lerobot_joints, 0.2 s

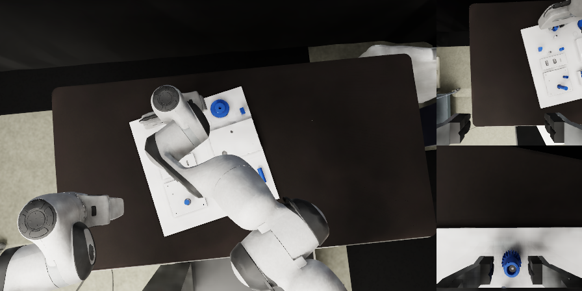R joints 30 58 2 -75 -2 134 65, 633 133 30, 1 1 -100, 21 -98 -1, 37. L joints 5 -25 9 -151 6 128 57, 380 350 292, 2 1 -100, -3 -100 -2, 78. Camera 402 23 1285, 10 -1 -99, -10 -99 0
{"right_j1.pos": 29.7, "right_j2.pos": 58.1, "right_j3.pos": 2.0, "right_j4.pos": -75.1, "right_j5.pos": -2.0, "right_j6.pos": 133.8, "right_j7.pos": 64.8, "right_grip.pos": 47, "left_j1.pos": 5.1, "left_j2.pos": -24.5, "left_j3.pos": 9.5, "left_j4.pos": -151.3, "left_j5.pos": 5.7, "left_j6.pos": 127.9, "left_j7.pos": 56.8, "left_grip.pos": 100}

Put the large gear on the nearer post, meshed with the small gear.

{"right_j1.pos": 29.7, "right_j2.pos": 55.0, "right_j3.pos": 2.0, "right_j4.pos": -77.3, "right_j5.pos": -1.9, "right_j6.pos": 132.6, "right_j7.pos": 65.0, "right_grip.pos": 48, "left_j1.pos": 5.1, "left_j2.pos": -24.5, "left_j3.pos": 9.5, "left_j4.pos": -151.3, "left_j5.pos": 5.7, "left_j6.pos": 127.9, "left_j7.pos": 56.8, "left_grip.pos": 100}
